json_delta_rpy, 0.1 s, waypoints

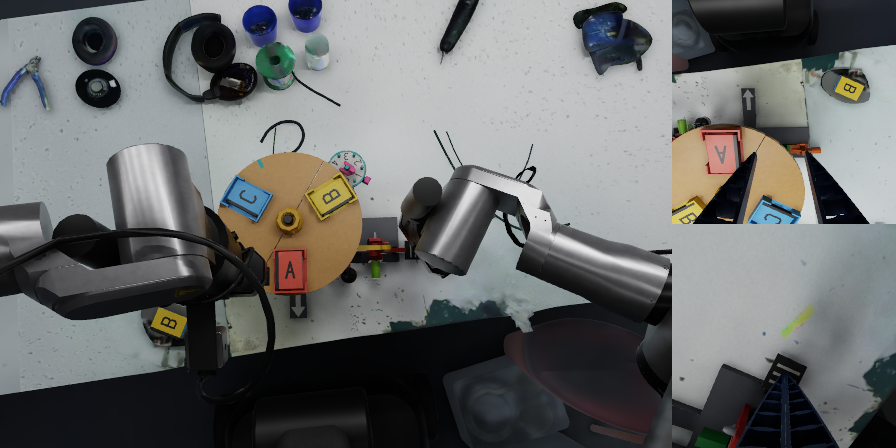R 319 -209 34, 0 2 -100, -90 -43 0, 0. L 285 84 208, -15 1 -99, 6 100 0, 47. Camera 241 -57 859, 17 -2 -99, -11 -99 0

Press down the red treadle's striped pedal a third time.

{"right": {"position": {"x": 1.1, "y": -2.4, "z": 18.7}, "rotation": {"roll": 0.0, "pitch": 0.0, "yaw": -0.1}, "grip": 0.01}, "left": {"position": {"x": 2.9, "y": -7.5, "z": -1.3}, "rotation": {"roll": 0.0, "pitch": -0.2, "yaw": -0.3}}}
